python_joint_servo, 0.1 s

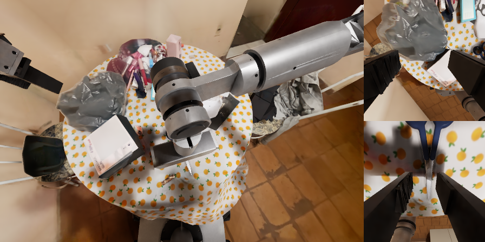R joints 56 93 -10 -81 104 82 92, 431 -6 45, 1 1 -100, 28 -96 0, 36. L joints -90 31 -1 -119 -121 111 -80, 569 332 245, 20 -4 -98, -18 -98 1, 72. Base. Head 0 66. Camera 372 0 472, 41 0 -91, 0 -100 0
right.servo_j([0.975, 1.627, -0.181, -1.421, 1.811, 1.424, 1.599])
right.gripper.move(0.036)
left.servo_j([-1.571, 0.535, -0.024, -2.072, -2.114, 1.940, -1.392])
left.gripper.move(0.072)
base.move(0.000, 0.000, 0.000)
head.move(-0.001, 1.152)

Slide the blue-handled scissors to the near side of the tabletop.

right.servo_j([0.980, 1.621, -0.184, -1.428, 1.800, 1.420, 1.593])
